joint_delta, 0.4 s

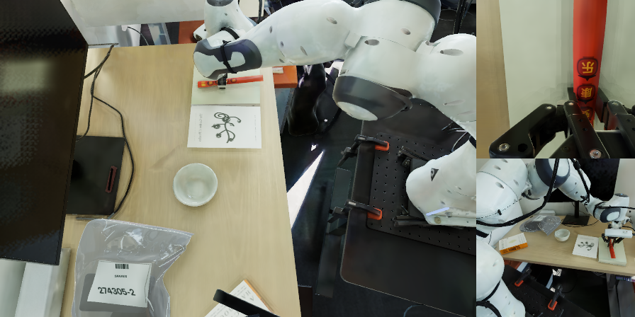R joints 3 59 -28 -84 37 136 -57, 667 -238 47, 3 0 -100, -27 96 0, 24. Camera 451 376 950, 10 -37 -93, -97 -25 0

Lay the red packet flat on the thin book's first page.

R485524511537503498510476
